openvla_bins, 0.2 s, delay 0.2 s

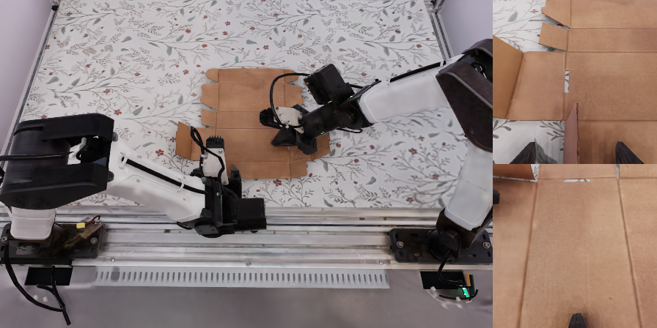R 72 -52 847, -71 32 63, -1 -89 45, 0. L -63 13 801, 0 -51 86, 100 0 0, 60. Camera 750, 2 -45 -90

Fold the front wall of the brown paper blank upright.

128 128 128 128 128 128 0 128 128 128 128 128 128 162
